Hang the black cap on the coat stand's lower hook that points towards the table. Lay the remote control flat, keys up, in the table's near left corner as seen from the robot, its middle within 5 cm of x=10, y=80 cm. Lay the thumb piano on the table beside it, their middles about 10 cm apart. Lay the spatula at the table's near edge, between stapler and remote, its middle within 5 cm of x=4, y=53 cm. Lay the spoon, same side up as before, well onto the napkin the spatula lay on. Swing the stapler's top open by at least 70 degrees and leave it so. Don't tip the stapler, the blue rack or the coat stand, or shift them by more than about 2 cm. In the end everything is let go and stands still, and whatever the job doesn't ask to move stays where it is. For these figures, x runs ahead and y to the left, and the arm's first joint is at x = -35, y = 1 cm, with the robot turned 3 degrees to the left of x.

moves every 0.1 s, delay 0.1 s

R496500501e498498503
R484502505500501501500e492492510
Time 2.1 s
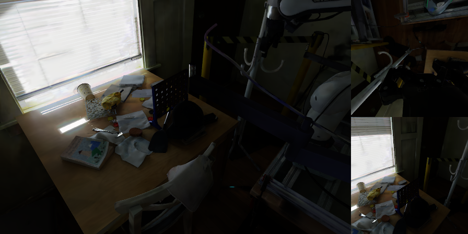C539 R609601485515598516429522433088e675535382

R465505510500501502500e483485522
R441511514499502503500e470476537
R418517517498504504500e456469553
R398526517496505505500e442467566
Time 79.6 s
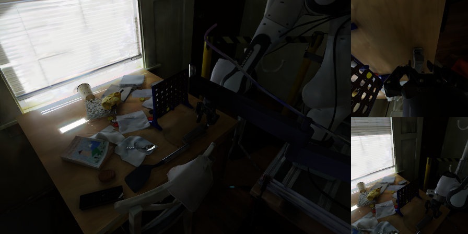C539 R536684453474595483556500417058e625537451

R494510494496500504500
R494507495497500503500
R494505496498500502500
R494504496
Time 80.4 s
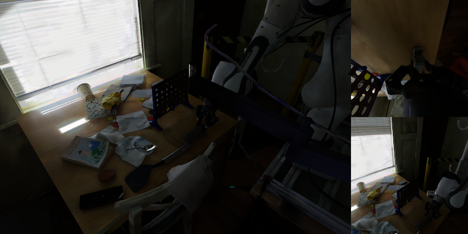C539 R535686452471593480555500417034e624539455

R497502500500500500466
R498501501500500500470
R499501501500500500470
R500501501500500500470
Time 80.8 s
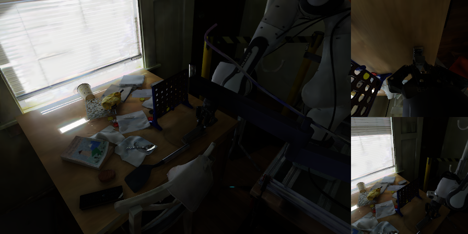C539 R534686452470593480556500417031e624540456

hold
hold
R499494500504500493490
R498488499509500486490
R497480498513501480490
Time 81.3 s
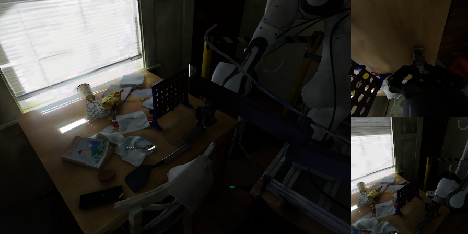C539 R534687452473594481557499418031e622539453

R496471496516501478490
R495466495517502477490
R496466496518502477490
R495468499518503478490
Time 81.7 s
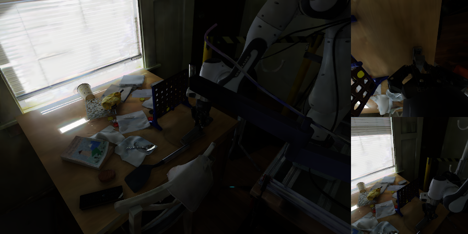C539 R532683449496600494558498419031e615536440

R494469502518504478490
R492471501517504478490
R489474499517504478490
R486478496516503479490
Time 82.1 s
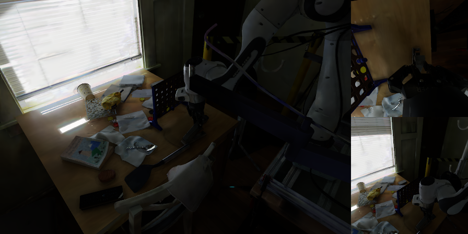C539 R531675448518598512558499419031e610537434

R484482494516503479490
R482484493516503478490
R481485493516503478490
R479486492516504478490
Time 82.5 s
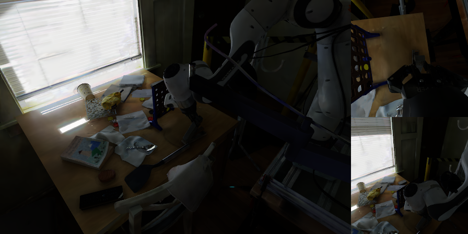C539 R527672446539588527558499419031e599543432

R479487491516504478490
R478488490516504478490
R478488489516503478490
R478489489515503479490
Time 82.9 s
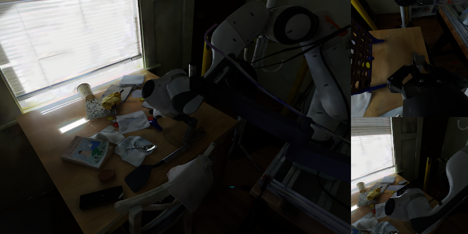C539 R523670443557572540558499419031e585557427

R479491490514503481490
R482493491511504484490
R486495494507504490490
R487496495505503491490
